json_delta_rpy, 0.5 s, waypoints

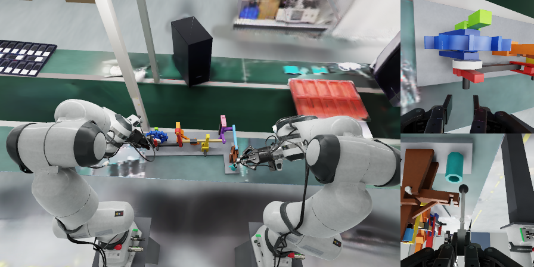R 353 -195 158, -4 86 -50, -100 -7 -2, 13. L 431 274 117, 3 -50 -87, 5 -86 50, 33. Camera -132 6 1185, 53 0 -85, 4 -100 2

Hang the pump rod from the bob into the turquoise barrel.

{"right": {"position": {"x": 0.7, "y": 0.5, "z": -3.9}, "rotation": {"roll": 0.0, "pitch": 0.1, "yaw": 0.3}, "grip": 0.00}, "left": {"position": {"x": 0.3, "y": 0.5, "z": 0.9}, "rotation": {"roll": 0.3, "pitch": -0.1, "yaw": 0.0}}}
